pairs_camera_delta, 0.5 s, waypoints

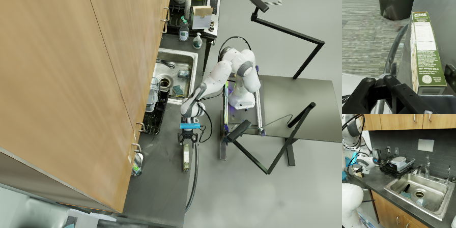R 116 234 1725, 1 100 5, -100 1 1, 70. Camera 1856, 1 -45 -89

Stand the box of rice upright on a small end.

position x=-9 y=+15 z=+2 rotation rx=-1.0 ry=-0.4 rz=+0.7 grip=-40
